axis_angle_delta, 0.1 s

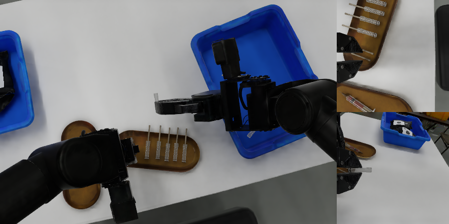R 440 -38 111, 30 70 -64, 15 -70 -70, 8. L 374 71 47, 14 -6 -99, 4 100 -5, 14. Camera 255 -4 1021, 18 -5 -98, -25 -97 0

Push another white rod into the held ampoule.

right position: 0.0 0.0 0.0; rotation: -0.91 -0.41 -0.03 0.1; gripper: 0.0
left position: 1.2 -1.6 -0.1; rotation: 0.13 -0.15 -0.98 16.8; gripper: 1.1
